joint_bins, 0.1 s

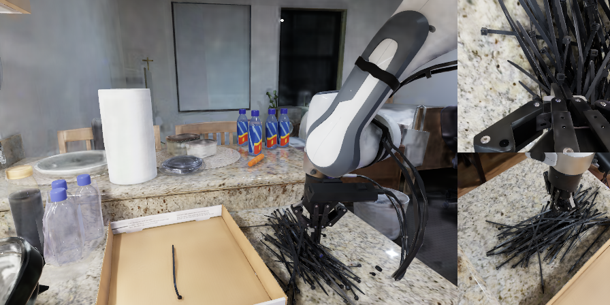R joints 1 1 -1 -151 -4 157 30, 449 -2 52, 8 -3 -100, 42 91 0, 4. Camera 12 449 417, 87 -43 -25, -45 -89 -2

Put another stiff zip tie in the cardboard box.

127 120 128 125 125 124 130 0
